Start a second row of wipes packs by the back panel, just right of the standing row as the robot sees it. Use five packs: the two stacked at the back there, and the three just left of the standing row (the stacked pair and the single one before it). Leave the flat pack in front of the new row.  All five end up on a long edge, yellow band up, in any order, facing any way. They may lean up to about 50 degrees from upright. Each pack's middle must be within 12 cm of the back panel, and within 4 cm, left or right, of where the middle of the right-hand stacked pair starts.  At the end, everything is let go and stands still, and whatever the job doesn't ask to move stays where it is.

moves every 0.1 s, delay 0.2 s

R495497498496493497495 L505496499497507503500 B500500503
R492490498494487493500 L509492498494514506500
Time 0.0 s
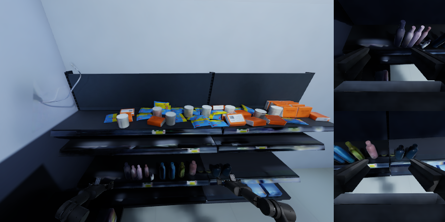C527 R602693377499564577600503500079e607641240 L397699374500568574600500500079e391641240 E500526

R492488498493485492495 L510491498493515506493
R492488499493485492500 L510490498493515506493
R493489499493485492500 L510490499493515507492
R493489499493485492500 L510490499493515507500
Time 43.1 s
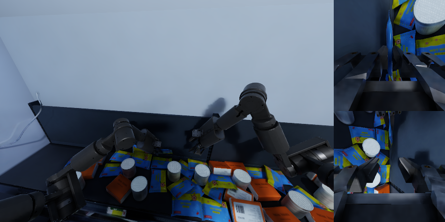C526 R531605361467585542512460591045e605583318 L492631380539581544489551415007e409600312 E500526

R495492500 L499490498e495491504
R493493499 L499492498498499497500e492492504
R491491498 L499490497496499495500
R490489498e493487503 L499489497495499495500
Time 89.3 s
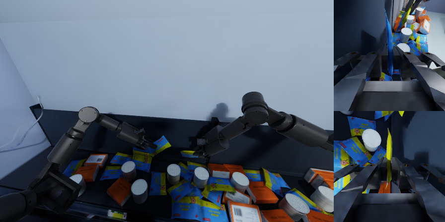C526 R535616361468585541511460591007e629561314 L483615371578562512517497401008e393604310 E500526

R491500502 L496496497494499494500e492503498
R491500502501499501500 L496496498495499494500
R487500503 L495494497493498493500
R486500503 L494494496492498492500
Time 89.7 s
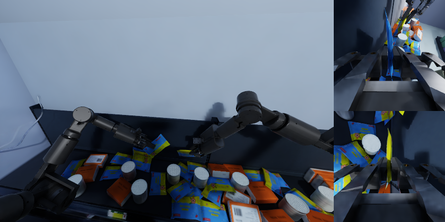C526 R530615362467585541511460591007e625560315 L481612370583555508518487403008e391605309 E500526

R491500502 L496497497494498495500
R491500502 L495497498494498495500
R488500503500500501500 L494494497493498492500
R486500503 L494494496492498492500
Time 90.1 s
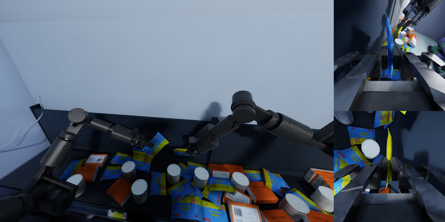C526 R525615363466584542511459591007e622560316 L480610368588547506519476405008e390607307 E500526

R490501502 L496497497495499495500
R491502502500499501500 L495497497495499495500
R488502504 L494495497492498493500
R487502504 L493495497492498492500
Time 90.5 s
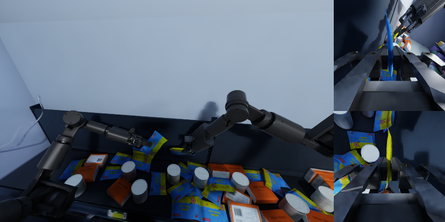C526 R521614364465584542511459591007e617561318 L477607367592539504518465408008e388610305 E500526

R490501502 L495497497495499494500
R491502502501499501500 L495497497494498494500
R488503504 L494495496492498493500
R487504504 L493495496492498492500
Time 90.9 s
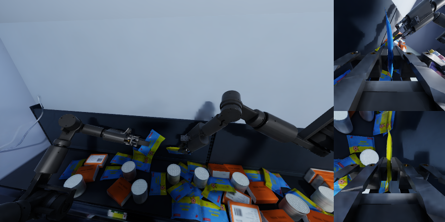C526 R516615365464583542511459591007e614561319 L475605366596530502516454413008e388613302 E500526

R491502502 L495497498495499494500
R491503503 L495497497495499495500
R488505504501500501500 L494495496493498493500
R487505504 L493496496492498492500
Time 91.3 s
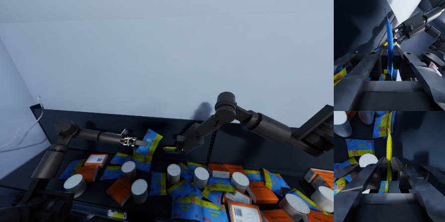C526 R511616367463583542511459591007e610562319 L472603364598519502513443419008e387617298 E500526

R492503503 L495498498494499494500
R492504503500499501500 L495497498494498494500
R489507504 L493496496493498493500
R489507504 L492497496492498492500e496510488
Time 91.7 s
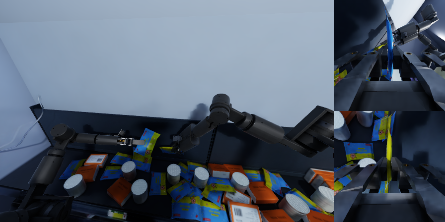C526 R506618369462582542511459590007e606564320 L469601363600509504509434426008e387620295 E500526

R492505502 L495497497494499495500
R492506503e494509500 L495498497495499495500
R491508504501499501500e493511500 L493496497493498492500
R490509504 L492496496492498492500
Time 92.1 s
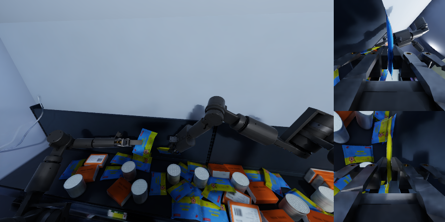C526 R503620370462582542511459590007e603565320 L467600361600501505504427432008e386623291 E500526

R493506503 L494498498494498495500
R493507503 L495498498494498494500
R492509504500500501500 L493497496493498492500
R492511504 L492496496492498492500
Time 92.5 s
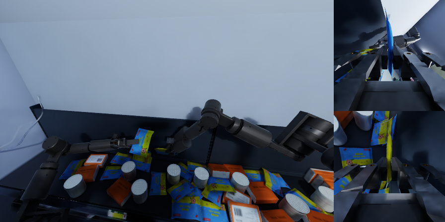C526 R499623372460581542511458590007e600569320 L464598360599491509498420440008e387628286 E500526

R495508503 L494498498495499495500
R495508503501499501500 L494499497495499495500
R494511504 L493497496492498493500
R494512504 L492498496492498492500
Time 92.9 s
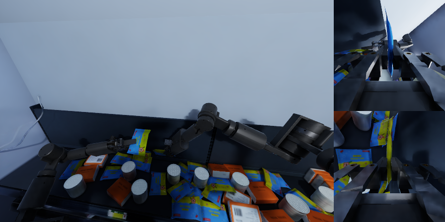C526 R496627373459581542511458590007e598571320 L461597359598483512492415447008e388631282 E500526

R495508502 L494499497495499494500
R498509502499500501500 L498500499498499498500
R500512503498500501500
R501511502
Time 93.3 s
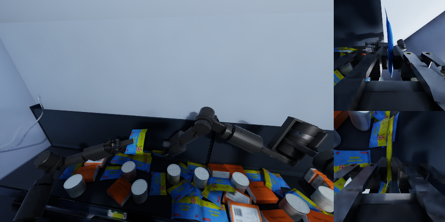C526 R494631374458580542511459590007e597574320 L458596357595475517485412455008e390634277 E500526

R500511502498500500500
R500512503497500500500
R500510502
R500510502498500500500
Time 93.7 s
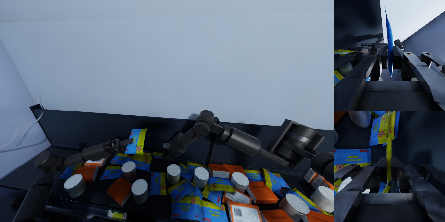C526 R494636375458582540511461592007e597576319 L458595357595475517485412454008e390634277 E500526

R500510502
R500509502498500501500
R501507502
R501507502
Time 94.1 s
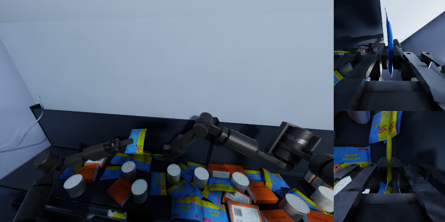C526 R494641376458583537511465593007e596579319 L458595357595475517485412455008e390634277 E500526

R500507502499500500500
R500506502
R500505501499500500500
R500505501
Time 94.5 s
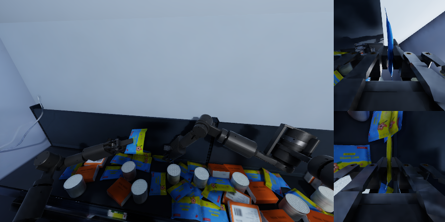C526 R495643377458583536512466593007e596580319 L458595357595475517485412455008e390634277 E500526

R500505501
R500503501499500500500
R500503501
R500503501e499506499
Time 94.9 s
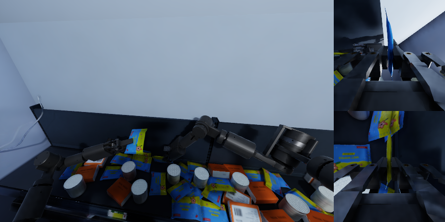C526 R495645377458584534512468594007e595581318 L458595357595475517485412455008e390634277 E500526

R500503501
R501504501
R500504501
R500503501
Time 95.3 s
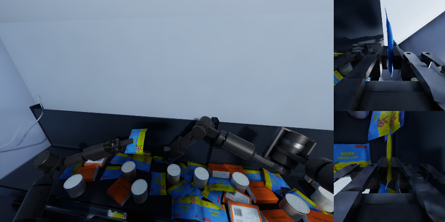C526 R494646377458584534512468594007e595583318 L458595357595475517485412455008e390634277 E500526

R500502501
R500503501
R500503501
R501503501
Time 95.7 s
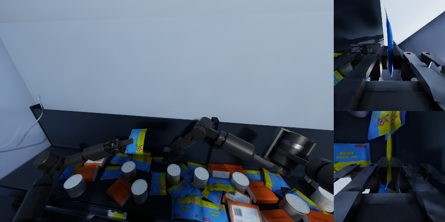C526 R494647377457584534512468594007e595583318 L458595357595475517485412455008e390634277 E500526

R500504501
R500503500
hold
hold
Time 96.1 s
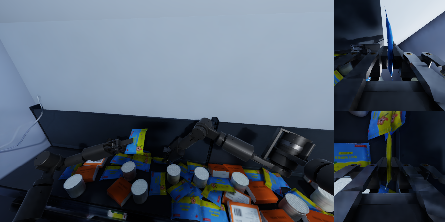C526 R494648377457584534512468594007e594584318 L458595357595475517485412455008e390634277 E500526

hold
hold
R500500501500500500514
R500500500500500500505
R500500500
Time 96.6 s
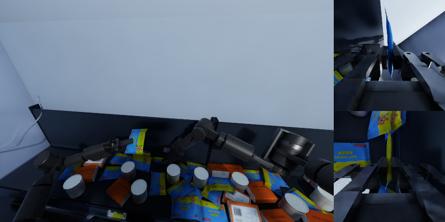C526 R494648377457584534512468594009e594584318 L458595357595475517485412455008e390634277 E500526

hold
hold
hold
hold
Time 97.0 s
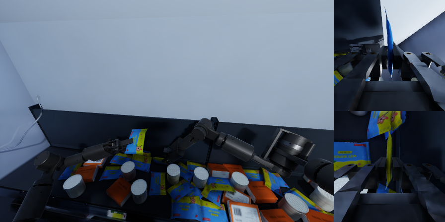C526 R494648377457584534512468594012e594584318 L458595357595475517485412455008e390634277 E500526

hold
R500501500500500500511
R500501500500500500511
R500501500500500500508
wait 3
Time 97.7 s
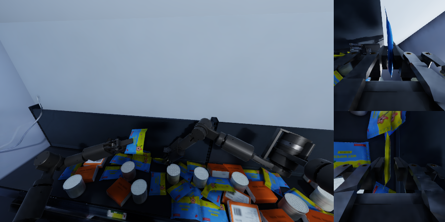C526 R494648377457584534512468594022e595584318 L458595357595475517485412455008e390634277 E500526

hold
R501497505507500499500
R502494509514500498500
R501493510516499498500
R502493511516499498500
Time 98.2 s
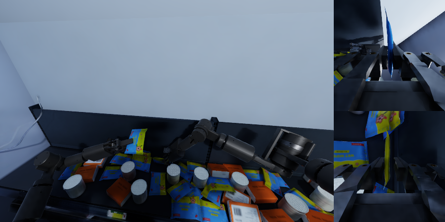C526 R494648379458582540512461591022e596584318 L458595357595475517485412455008e390634277 E500526

R502492511516500498500
R502493511516500497500
R501491505510499498500
R500488499504499499500
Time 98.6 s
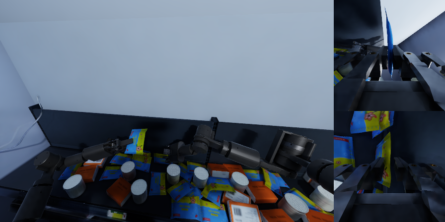C526 R496644384461569561510438578022e599584317 L458595357595475517485412455008e390634277 E500526

R499487498
R499487497501500500500
R500487497502500500500e500500500
R500491499e499502500
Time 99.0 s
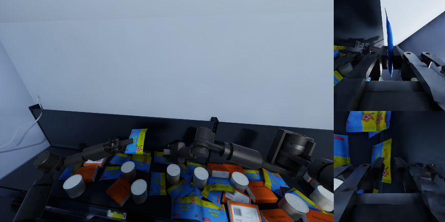C526 R495640383461567563509435575022e599584318 L458595357595475517485412455008e390634277 E500526

R500492498497502505505
R500489495494503510505
R500490496495502509500
R500490497494502509500
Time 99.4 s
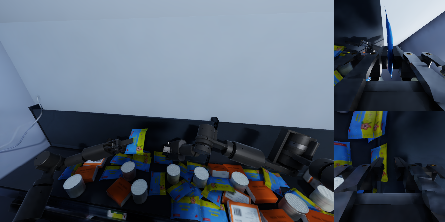C526 R495635382459566563513436576024e600583318 L458595357595475517485412455008e390634277 E500526

R499488496493502512500
R500491496495502510500
R501492496494502509500
R500489495493502511500
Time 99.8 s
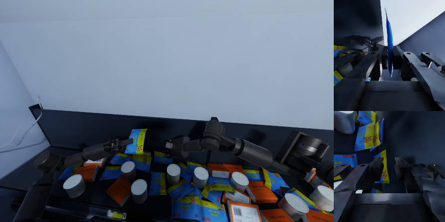C526 R495630381451565558525446581025e606585317 L458595357595475517485412455008e390634277 E500526

R500490496494502509500
R499491496494502509505
R499489495493502511505
R500491496495502509500
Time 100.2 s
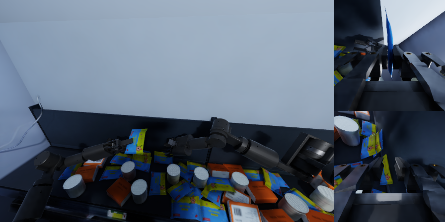C526 R495625378443562554534459584026e611587315 L458595357595475517485412455008e390634277 E500526

R499491496495502509500e507511495
R498489495493502511500
R499491495494502509500
R499491495494502509500
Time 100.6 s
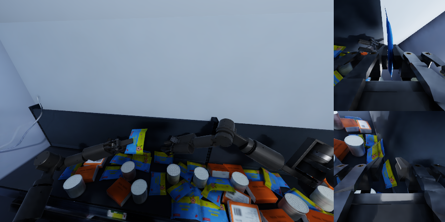C526 R494620376434557549543475587029e615590313 L458595357595475517485412455008e390634277 E500526

R498489494493503511500
R499491495495502509500
R499491495495502509500
R498490494493502511500
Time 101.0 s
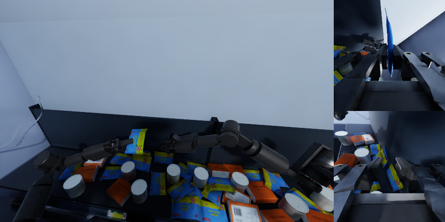C526 R493616374429552547548488587029e618593311 L458595357595475517485412455008e390634277 E500526

R498492495494501509500
R498492495494502509505
R497489493493503511505
R498492494495502509500
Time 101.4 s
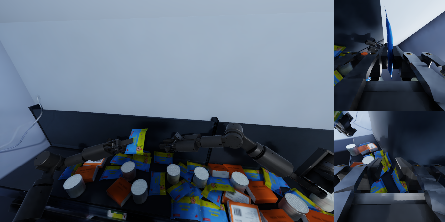C526 R492611371422545544551505586030e621597308 L458595357595475517485412455008e390634277 E500526

R498492494495502509500
R497490493493502511500
R497492494494502509500
R497493494494502509500
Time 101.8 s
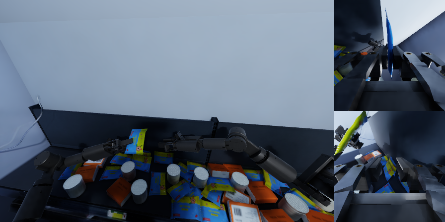C526 R491606368417536543552521583033e623602305 L458595357595475517485412455008e390634277 E500526

R496491492494502511500
R496493493495502509500
R496494493494502509505
R495492492493502511505
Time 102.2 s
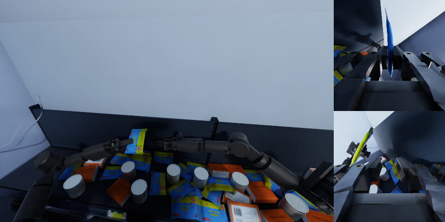C526 R490603366414529543551534579033e623606302 L458595357595475517485412455008e390634277 E500526

R496494493495502509500
R495495492495502509500
R494494491493502511500
R495495492494502509500
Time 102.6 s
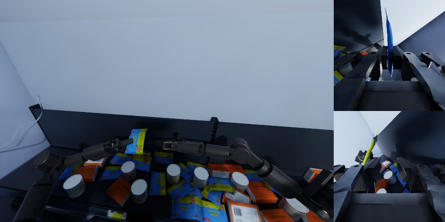C526 R488600363412520543547548573036e623612298 L458595357595475517485412455008e390634277 E500526

R494496492495502509500
R493496491493502511500
R494497492494502510500
R493497492495502510505
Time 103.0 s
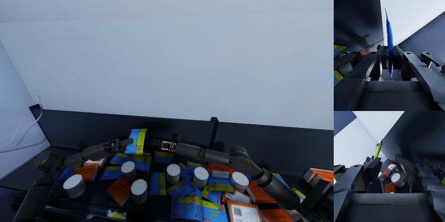C526 R486597359411511545541562567036e620619293 L458595357595475517485412455008e390634277 E500526

R492498490493502511505
R493499491494502509500
R493499491494502509500
R492499490493502511500e486517479
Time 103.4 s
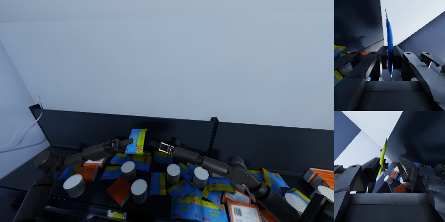C526 R482596355412501547532575558040e614628284 L458595357595475517485412455008e390634277 E500526

R493500492495502509500
R493501493495502509500
R491502491493502511500
R492502492494502509500
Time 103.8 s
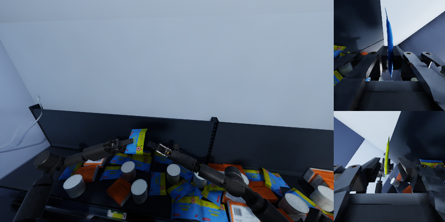C526 R479595352414492550522584550040e609634276 L458595357595475517485412455008e390634277 E500526

R493501498497501504500
R492500503
R492500505
R493499505
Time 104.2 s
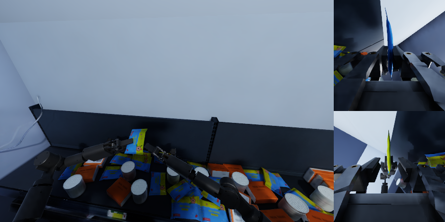C526 R476596350416488552516588545040e604637271 L458595357595475517485412455008e390634277 E500526

R494498504
R495499503
R496500502
R496499503
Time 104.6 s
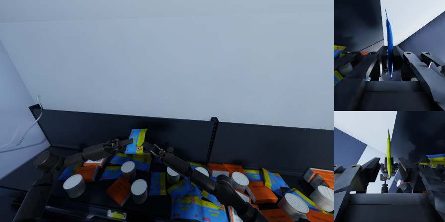C526 R473596352416488553515588544040e601637272 L458595357595475517485412455008e390634277 E500526

R496499503
R496500502
R496500502
R497500502
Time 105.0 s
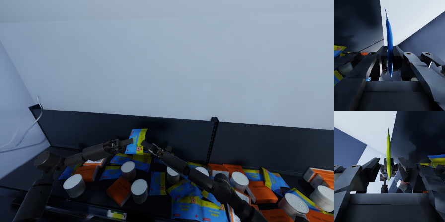C526 R472596353416488553515588544040e599636273 L458595357595475517485412455008e390634277 E500526

R497499502
R497499502
R497500502
R497500502
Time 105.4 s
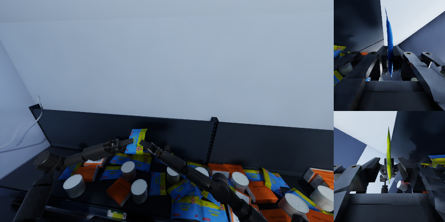C526 R470595354416488553515588544040e597636274 L458595357595475517485412455008e390634277 E500526

R497499502
R497500502
R497500502
R497499502
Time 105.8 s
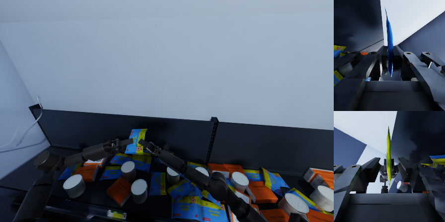C526 R469595355416488553515588544040e596636275 L458595357595475517485412455008e390634277 E500526

R497500501
hold
hold
hold
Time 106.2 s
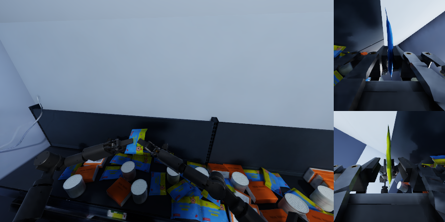C526 R468595355416488553515588544040e595635276 L458595357595475517485412455008e390634277 E500526

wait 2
R500500500500500500495
R500500500500500500495
R500499500500500500495
R500500500500500500492
R500501500500500500495
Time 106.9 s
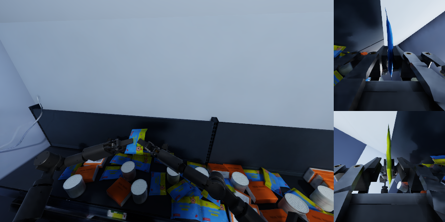C526 R468595355416488553516588545034e595635276 L458595357595475517485412455008e390634277 E500526

R500500500500500500492
R500500500500500500492
R500500500500500500495
R500500500500500500492 L500501500500500500525
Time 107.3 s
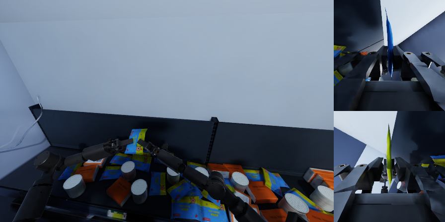C526 R468595355416488552516588545022e595635276 L458595357595475517485412455008e390634277 E500526

R500500500500500500492 L500501500500500500525
R500500500500500500495 L500500500500500500518
R500500500500500500495 L500500500
R500500500500500500495
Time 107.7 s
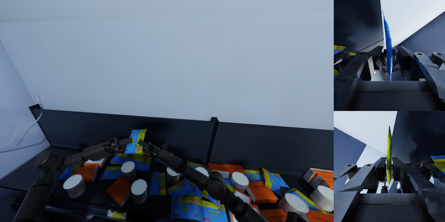C526 R468595355416488552516588545012e595635276 L458595357595475517485412455031e390634277 E500526

R500500500500500500495
R500500500500500500495
R500501500500500500495
R500501500500500500495
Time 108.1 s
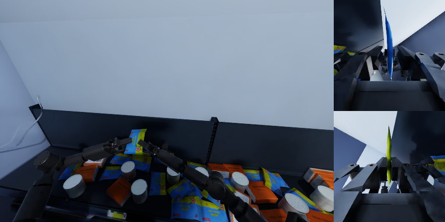C526 R468595355416488552516588545007e595635276 L458595357595475517485412455032e390634277 E500526

R500501500500500500495
R500500500500500500495
R500500500500500500506 L495502499500500500507
L489503498500500500507
L489503497500500499505
L489504498500500500508
